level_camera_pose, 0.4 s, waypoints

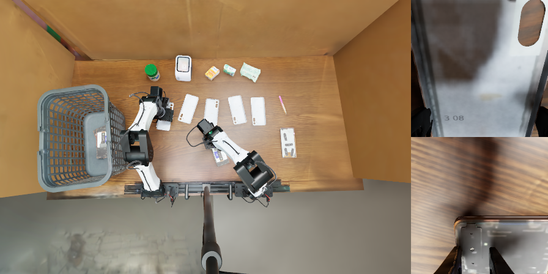R 32 999 114, -2 100 -3, 95 3 31, 22. L -243 1003 261, 0 100 -2, 99 0 -14, 81. Camera 1019, 0 99 15, 100 0 0
R508750278498600497595503531022 L439751315500600498599500486081

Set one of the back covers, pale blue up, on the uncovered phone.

R506743281492600505595506532022 L439751315500600498599500486076
